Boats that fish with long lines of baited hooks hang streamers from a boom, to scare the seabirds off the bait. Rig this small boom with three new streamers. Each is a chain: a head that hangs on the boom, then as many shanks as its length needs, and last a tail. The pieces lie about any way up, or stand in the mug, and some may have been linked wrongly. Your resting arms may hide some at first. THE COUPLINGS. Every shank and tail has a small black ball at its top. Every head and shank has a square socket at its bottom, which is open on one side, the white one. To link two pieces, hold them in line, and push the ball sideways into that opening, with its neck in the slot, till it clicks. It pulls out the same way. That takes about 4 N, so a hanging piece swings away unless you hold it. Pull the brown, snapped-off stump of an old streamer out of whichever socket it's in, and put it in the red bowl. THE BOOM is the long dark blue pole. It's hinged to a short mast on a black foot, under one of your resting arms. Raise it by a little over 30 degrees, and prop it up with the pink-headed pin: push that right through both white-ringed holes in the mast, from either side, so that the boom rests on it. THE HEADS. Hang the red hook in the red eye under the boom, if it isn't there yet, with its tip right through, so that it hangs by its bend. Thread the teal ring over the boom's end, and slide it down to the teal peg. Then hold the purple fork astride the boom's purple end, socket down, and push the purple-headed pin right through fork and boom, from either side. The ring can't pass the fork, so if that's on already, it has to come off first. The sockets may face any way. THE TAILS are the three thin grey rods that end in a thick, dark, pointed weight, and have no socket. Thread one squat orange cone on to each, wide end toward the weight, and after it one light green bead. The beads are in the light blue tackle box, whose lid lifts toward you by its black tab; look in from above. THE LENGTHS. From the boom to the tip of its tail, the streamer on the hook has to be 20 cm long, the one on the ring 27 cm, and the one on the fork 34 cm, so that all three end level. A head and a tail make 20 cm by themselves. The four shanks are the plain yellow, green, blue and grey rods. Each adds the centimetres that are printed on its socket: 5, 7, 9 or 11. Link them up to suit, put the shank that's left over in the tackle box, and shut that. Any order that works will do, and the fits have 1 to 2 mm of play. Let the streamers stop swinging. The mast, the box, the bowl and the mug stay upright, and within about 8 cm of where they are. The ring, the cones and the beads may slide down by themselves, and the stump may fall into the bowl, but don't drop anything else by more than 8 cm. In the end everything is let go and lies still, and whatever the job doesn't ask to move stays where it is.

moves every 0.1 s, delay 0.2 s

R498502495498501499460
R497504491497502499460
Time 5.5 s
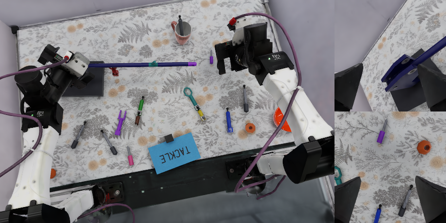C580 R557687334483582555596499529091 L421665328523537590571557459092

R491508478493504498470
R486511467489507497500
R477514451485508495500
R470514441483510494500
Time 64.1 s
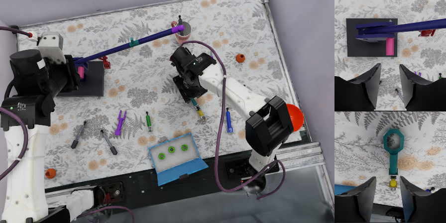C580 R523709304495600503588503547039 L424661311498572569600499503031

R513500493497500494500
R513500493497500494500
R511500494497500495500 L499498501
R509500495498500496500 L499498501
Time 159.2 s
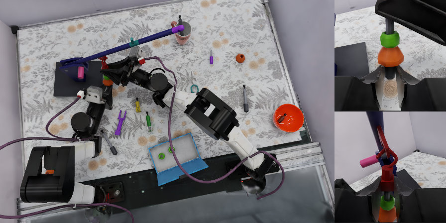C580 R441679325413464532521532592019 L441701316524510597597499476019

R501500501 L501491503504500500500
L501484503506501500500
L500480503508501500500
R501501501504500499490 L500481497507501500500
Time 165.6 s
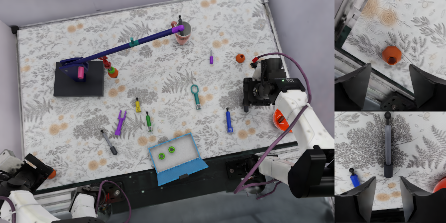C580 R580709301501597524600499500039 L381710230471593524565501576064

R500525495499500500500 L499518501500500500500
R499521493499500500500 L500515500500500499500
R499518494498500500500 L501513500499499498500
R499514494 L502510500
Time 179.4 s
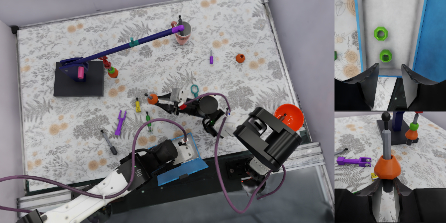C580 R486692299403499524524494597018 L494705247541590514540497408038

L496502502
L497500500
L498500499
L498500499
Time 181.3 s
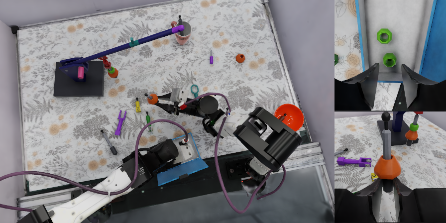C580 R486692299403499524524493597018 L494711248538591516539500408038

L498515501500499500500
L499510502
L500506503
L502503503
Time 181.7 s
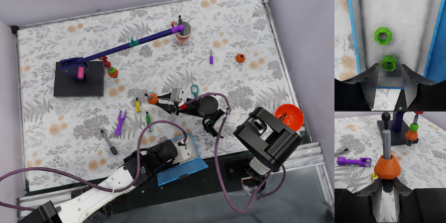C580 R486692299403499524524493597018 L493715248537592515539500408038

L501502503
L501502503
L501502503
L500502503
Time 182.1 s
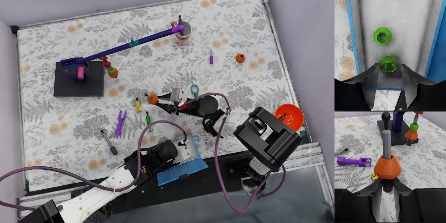C580 R486692299403499524524493597018 L493715248537592515539500408038

L500502502
hold
hold
hold
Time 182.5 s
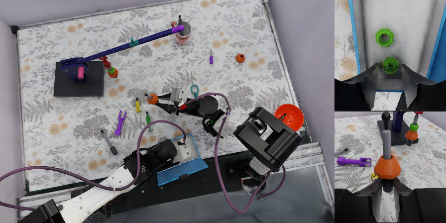C580 R486692299403499524524493597018 L493716249538591516539500408038

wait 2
L499500499
L499501498
L499500498500500500463
L499500499500500500463
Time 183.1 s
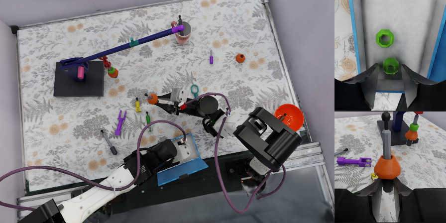C580 R486692299403499524524493597018 L493716249538591516540500408038

L500499499500500500476
L501499499500500500477
L501499499500500500477
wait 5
R499499495500498501490 L498498499
R498497491501495501490 L496498498499500502490
R497496482501491502490 L492494496498500503490
R496497475501488502490 L490489493497500505490
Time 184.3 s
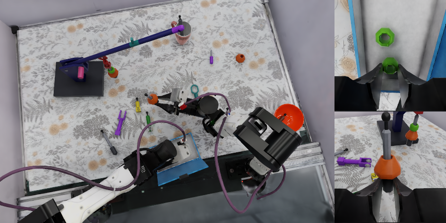C580 R486692298403499523523493597018 L493716248538591516540500408024

R496499471500488502490 L488480493496499505490
R496502468499488501490 L489470495496499504490
R497506471498490500490 L492458503497497499490
R498508476498493499490 L492452509497494497490
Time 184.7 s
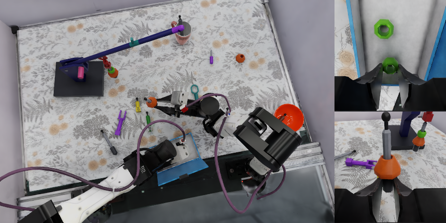C580 R485690294401496514515491599018 L490714247533593514540499408024

R499508483498495499490 L488446521497489494490
R500509488497497498490 L486443527495486491490
R500509491497498498490 L483439535494481489490
R501510491497498498490 L480437540494478487490
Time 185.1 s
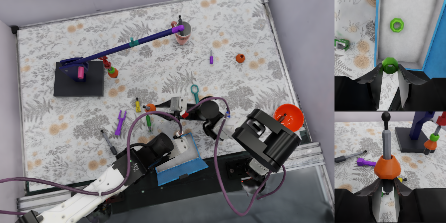C580 R484690289400495508509491599018 L488699254536592519550498413024

R501510492497498498490 L480437544495477486490
R501510492497498498490 L480439546495476485490
R500509493497499498490 L483450543497479487490
R500508496498499498490 L486459541498482488490
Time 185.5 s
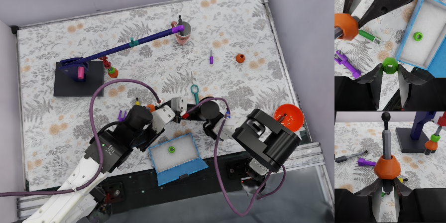C580 R484690288400495508508492599018 L481679272541586530570491430024

R500506498 L492472531499488490490
R500505501 L496479525500492492490
R500505501 L500488515500497494490
R500505501 L502493509500499495490
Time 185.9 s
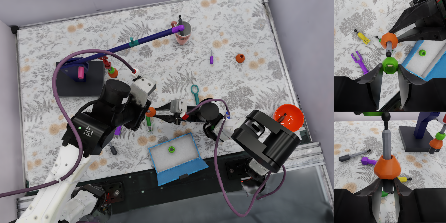C580 R484691287400496507507493599018 L476669284542582539581485443024

R500504501 L503494505500500496490
R500502501 L503494503500501496490
L504493503500501496490
L504493503500501496490
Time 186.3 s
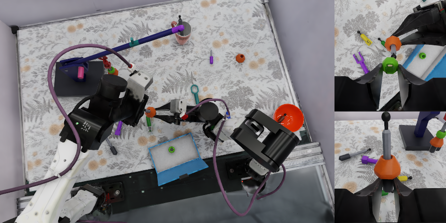C580 R484692287400496507507493600018 L476669285541582539582485445024

L504493503500501496490
L503493503500501496490
L503494503501501497490
L502496501
L502498500
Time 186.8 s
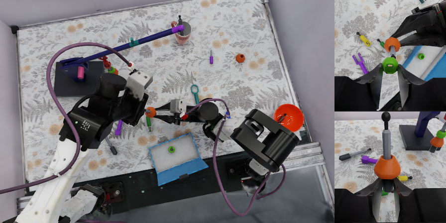C580 R484692287400497506507493600018 L477668286544581539582483445024

hold
hold
hold
hold
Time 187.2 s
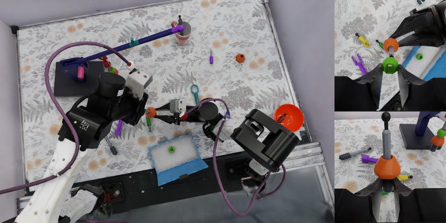C580 R484692287400497506507494600018 L477668286545581538581482444024

L500500501
L501501501
L502502501
L503503501501500499490
L504505501
L504508500
L504511498
L503514496
L502513495
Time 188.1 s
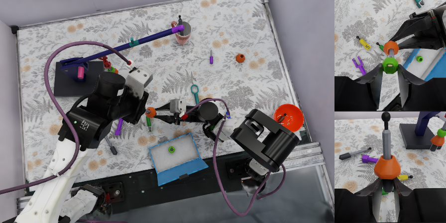C580 R484692287400497507507494600018 L478668287545580540581482444024

L501511495498500501490
L501508495
L501507495
L501506495
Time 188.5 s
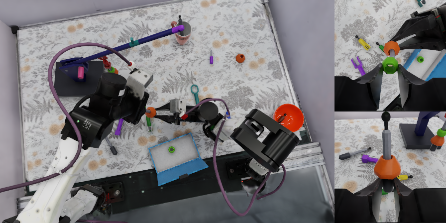C580 R484692287400497507507494600018 L478670287545580539581482445024

L501506495
L501506495
L501506495
L500506496
L499504497
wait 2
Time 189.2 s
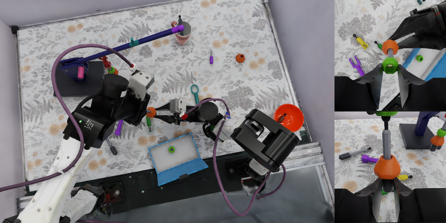C580 R484692287400497507507494600018 L478672286545581538581481445024

L498499500
L498499500
L498499500
hold
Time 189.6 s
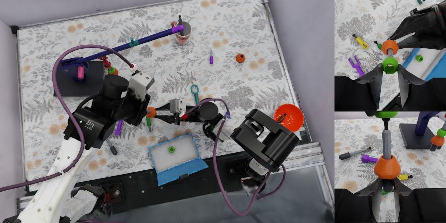C580 R484692287400497506507494600018 L478672286545581538581481445024

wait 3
L501501501
L502501501
L502502502501500499490
L503504503
L503506503
L504508503
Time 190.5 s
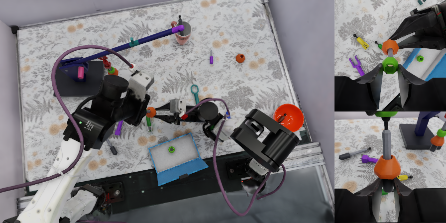C580 R484692287400497506507494600018 L478672286545580539581482445024

L504508503
L504509503
L503507503
L503507502
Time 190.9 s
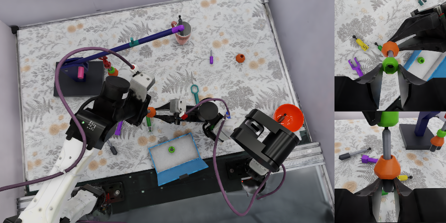C580 R484692287400497506507494600018 L479674286545580539581481444024

L503508501
L502508500
L502507500499500500490
L501504500
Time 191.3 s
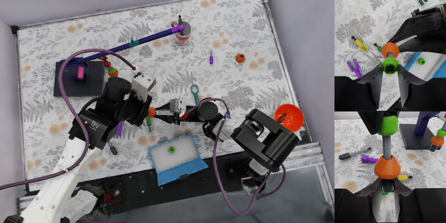C580 R484692287400497506507494600018 L480677286545580539581481444024

hold
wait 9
R501502500 L500503500499500500514
R501504500499500499490 L499504500499500500514
R500502500 L499502500499500500513
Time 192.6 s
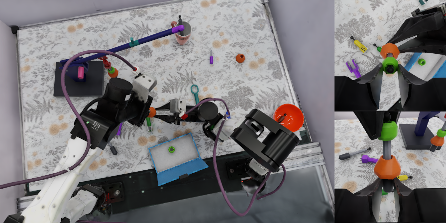C580 R484692287400497506507494600018 L480677286545580539581481445024

R500502500500500499490 L501500500
R500501500 L501496499
L499493497
L496492494499500501500
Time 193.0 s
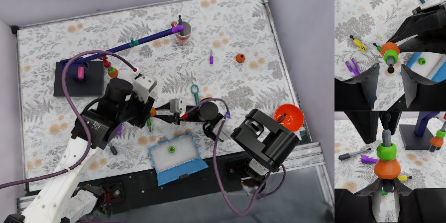C580 R484692287400497507507493600018 L479678286545581538581481445037

L493490491497499501500
R502499502500501500490 L491490491496493503500
R504497505 L489488494496487503500
R511499515500505500490 L490497500494476504500
R517501523499507500490 L491506504492467505500
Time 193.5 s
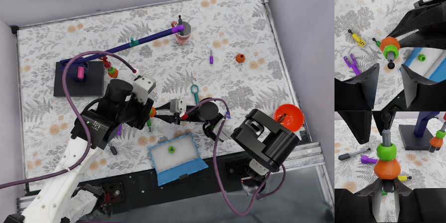C580 R484691287400496507507493599018 L477679284541584536584481449037

R527505534499511499490 L495526503487461507500
R534506542498514499490 L498543501483457509500
R540507546498516499490 L500555498480459511500
R542507547498517499490 L500560493479461512500
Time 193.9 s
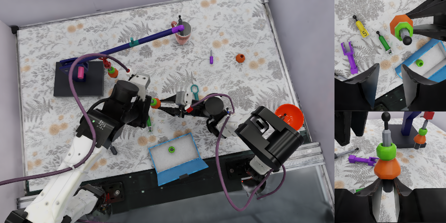C580 R491690299402496519519492598018 L477685283525590536596482479037

R538507540498515499490 L499554491482469512500
R533507533497513499490 L498546491484476511500
R524507523498509499490 L496532494489485509500
R517507517498506499490 L496522496492491508500
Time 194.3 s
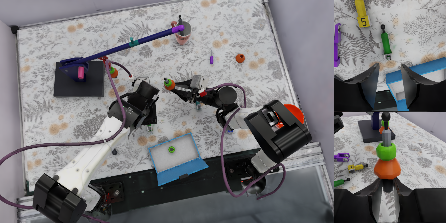C580 R504690314407495537537492593018 L479704281505598521599493512037

R509507509498504499490 L496508499496495505500
R504507504498502499490 L497500500499498504500
R501507501 L498495501500499503500
R500507500 L497494501
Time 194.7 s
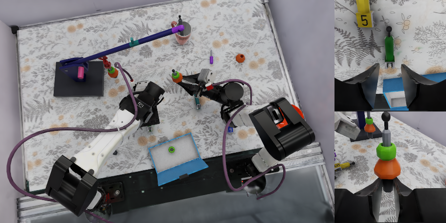C580 R508690318409495542542492591018 L479710280499599515598498519037

R500507500 L498494501
R500507500 L497494501
R500507500 L498495501
R500507500 L497498499
